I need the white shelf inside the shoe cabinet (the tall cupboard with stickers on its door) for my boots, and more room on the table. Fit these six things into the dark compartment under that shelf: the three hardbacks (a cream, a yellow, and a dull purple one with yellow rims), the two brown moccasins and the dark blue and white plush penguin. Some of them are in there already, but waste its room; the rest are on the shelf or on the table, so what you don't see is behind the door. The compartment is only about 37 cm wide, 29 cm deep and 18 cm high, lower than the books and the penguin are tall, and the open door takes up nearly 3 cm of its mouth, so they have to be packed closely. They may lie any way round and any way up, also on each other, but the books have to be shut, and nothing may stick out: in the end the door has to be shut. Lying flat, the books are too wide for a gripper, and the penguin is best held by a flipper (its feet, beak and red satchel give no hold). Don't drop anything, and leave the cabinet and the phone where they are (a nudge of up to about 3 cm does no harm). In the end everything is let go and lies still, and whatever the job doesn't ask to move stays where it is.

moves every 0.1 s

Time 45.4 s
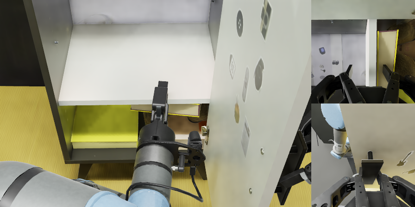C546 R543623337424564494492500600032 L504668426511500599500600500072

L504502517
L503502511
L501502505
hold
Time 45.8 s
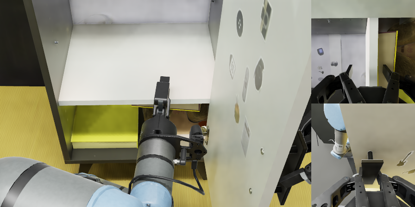C546 R543623337424564494492500600032 L505668429511500599500600500072

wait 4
L496499484499501500500
L492499468
L482498454496498495500
L477498452494494490500
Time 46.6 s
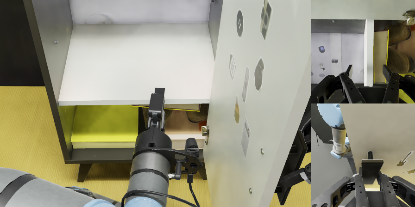C546 R543623337424564494492500600032 L501669418510503599503600497072

L464504465491487480500
L457511480490483473500
L450517490489479468500
L449518490490479468500
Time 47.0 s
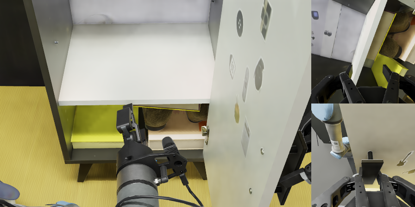C546 R543623337424564494492500600032 L486673410491516598538592488072

L449518490491478469500
L449519490492477469500
L450519489493476469500
L451520488494475470500
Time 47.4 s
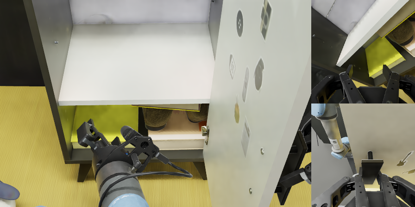C546 R543623337424564494492500600032 L467681406473534590573568497072

L452521488495474470495
L452521488495473471495
L453522487496473471493
L455521487496473472500
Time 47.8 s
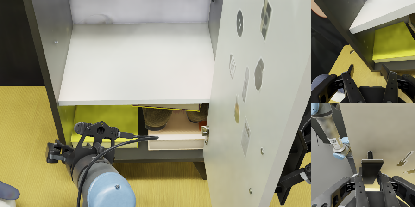C546 R543623337424564494492500600032 L450689402460552575590538522066

L457522487496472473500
L457521487496471473500
L459520487497470474500
L460520487497470474500
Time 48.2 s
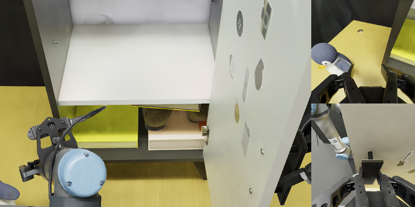C546 R543623337424564494492500600032 L434698397456570556584509554065

L463520488497470475500
L464519488496470475500
L468519489496469476500
L470519489496469476500
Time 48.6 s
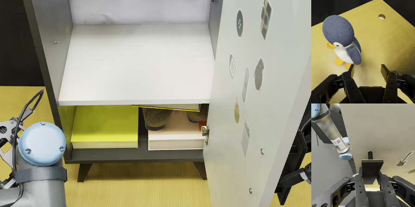C546 R543623337424564494492500600032 L421706392463586536556490582065

L474520491496469476500
L476520493496469475500
L486512497497480484500
L494505499499492494500
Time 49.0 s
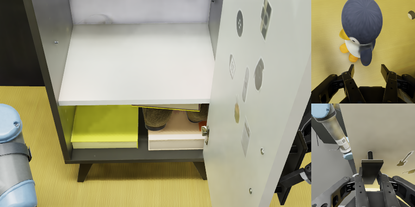C546 R543623337424564494492500600032 L414712390477595522523484596065

hold
hold
hold
hold
L498512502
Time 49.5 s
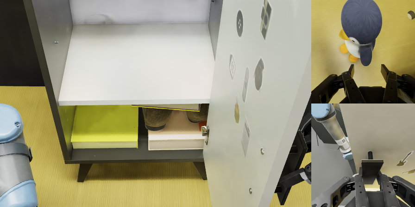C546 R543623337424564494492500600032 L414712390477595522524484596065

L495524505500499499500
L493533506
L492532507
L493527505
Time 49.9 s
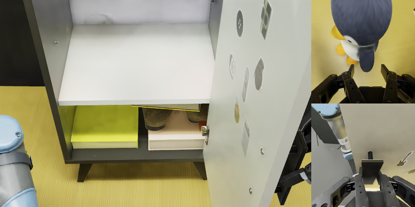C546 R543623337424564494492500600032 L412723392477595522523484596065

L494522504
L497511502499500500460
L499505501499500500460
L500499500500500500460
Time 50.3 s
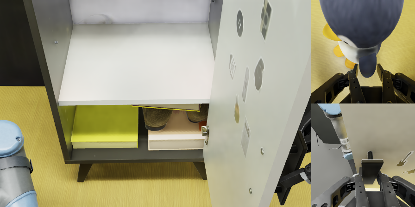C546 R543623337424564494492500600032 L410727393477595521523484596042

L500500500500500500460
L500500500500500500464
L500500500500500500465
L500500500500500500466
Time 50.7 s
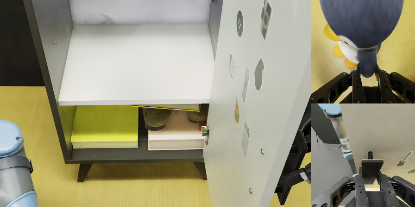C546 R543623337424564494492500600032 L411727393477595521523484596033

L500500500500500500466
L501494499
L502488497
L503482496
L502482497
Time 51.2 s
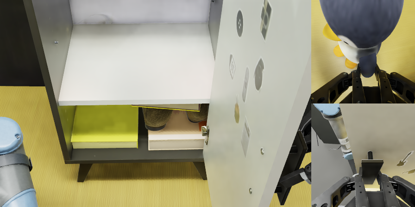C546 R543623337424564494492500600032 L411723392477595521523485596033

L501488499
L500494500
hold
hold
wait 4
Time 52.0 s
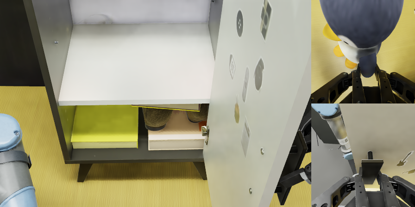C546 R543623337424564494492500600032 L411721392477595521523484596033

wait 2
L513487495505499500490
L525475491509498500490
L544471490520497499490
L553478494528496498490
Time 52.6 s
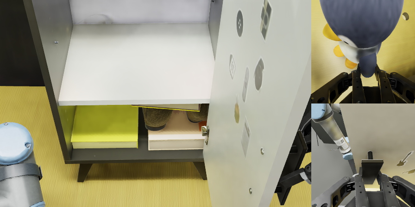C546 R543623337424564494492500600032 L422713389477590536520469593033

L560481495533496496490
L560479495533497495490
L559477492532498493490
L559475490532499491490
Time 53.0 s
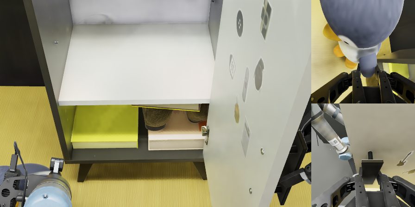C546 R543623337424564494492500600032 L444704387480569570513431572033

L558473488531500489490
L557472488531502488490
L556470489529503486490
L554470491529505485490
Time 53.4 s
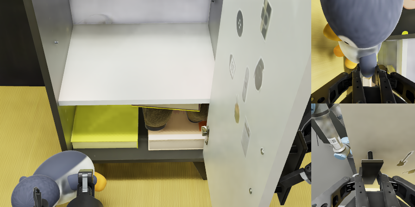C546 R543623337424564494492500600032 L465693384491538592501408539033

L551470493528505483490
L547473495528505483490
L535481511522502485490
L524490526518500489490
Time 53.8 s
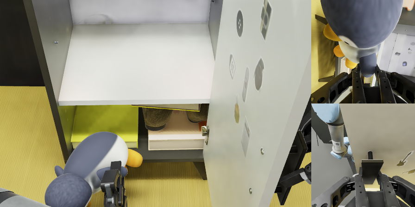C546 R543623337424564494492500600032 L481683385500507600483402507033

L511498541510497493490
L506503544506496496490
L502505547503494497490
L502506548503494497490
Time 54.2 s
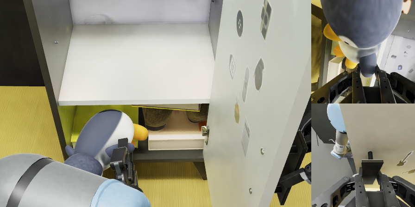C546 R543623337424564494492500600032 L483683401494498600477403497033

L501506547505496498490
L501507546508498500490
L500509541509499502490
L500509537509498502490
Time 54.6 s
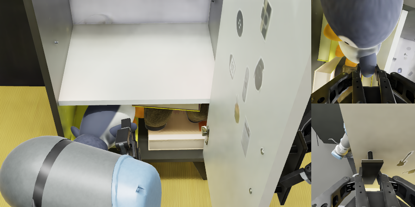C546 R543623337424564494492500600032 L484686417491488599477404487033

L500509532508499503490
L500509529507499505490
L500510522505500505490
L499509516503499504490
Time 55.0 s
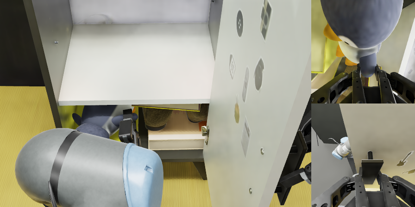C546 R543623337424564494492500600032 L484688427491480598482404478033

L499506508
L499503503
L499502500
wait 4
L500503500
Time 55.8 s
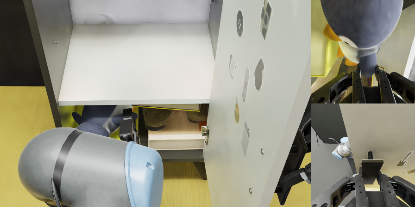C546 R543623337424564494492500600032 L483689429491479597483404478033

L500505500
L500504500
L500502501
L500501501500500500520
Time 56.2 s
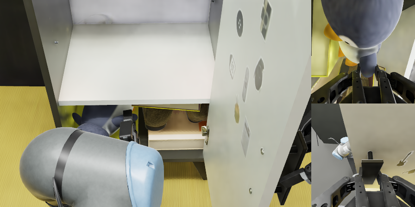C546 R543623337424564494492500600032 L483690428491479597483404477033

L500501501500500500520
L501502491497502500520
L502503480495503501514
L501503467491505501500
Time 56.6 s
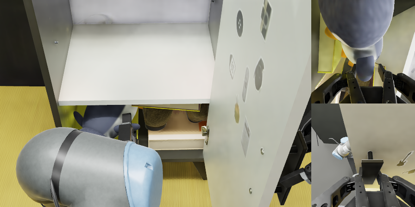C546 R543623337424564494492500600032 L484692424493483598484403482053

L499503462489505502500
L492506460486505503500
L486509461485504504500
L476513467487503505492
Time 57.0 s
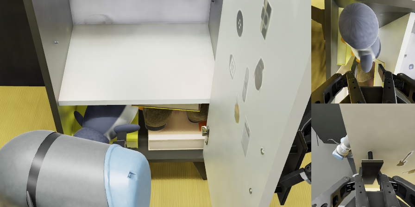C546 R543623337424564494492500600032 L480695410500501600487401501053

L469515473489502506492
L462518479491502507487
L460518479491502507495
L474511487495501504495
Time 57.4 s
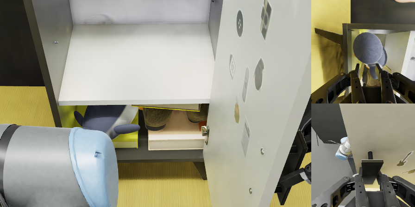C546 R543623337424564494492500600032 L467702401501513599496401514040

L489503495
L501498501
hold
hold
L500498508
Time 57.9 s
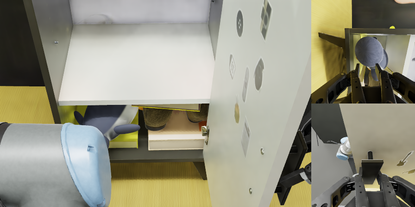C546 R543623337424564494492500600032 L466702401501514599496401514040

L499497516500501501500
L498494521
L498492520
L499492521
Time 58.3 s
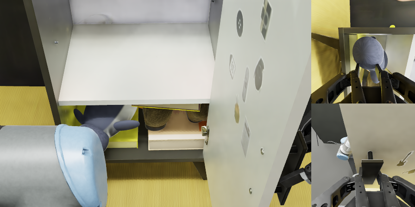C546 R543623337424564494492500600032 L465700408502514599497401514040

L499493522
L499496524
L499498525
L499500525
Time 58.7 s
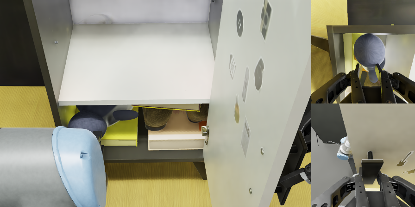C546 R543623337424564494492500600032 L465698417502514599497401514040

L499501523
L499501520
L499501518
L499501511
